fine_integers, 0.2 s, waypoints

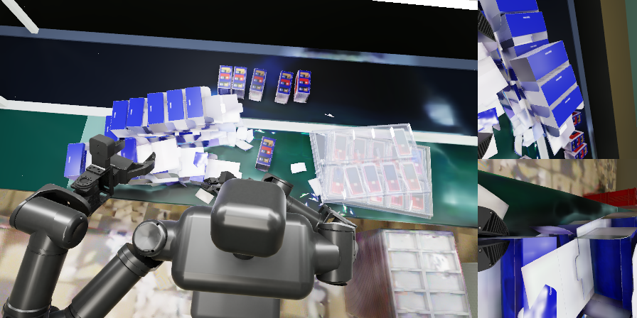R 246 170 1, 8 86 -50, 100 -9 1, 5. L 264 332 337, 77 -22 -59, -28 -96 -1, 94. Camera -23 19 1122, 33 2 -94, 9 -100 1
24570,16955,82,-16633,-15304,-9716,461,26399,33198,33740,26748,-3914,13521,9440

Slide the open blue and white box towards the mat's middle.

23056,13710,73,-17756,-14353,-10268,0,26399,33198,33739,26748,-3914,13521,9440
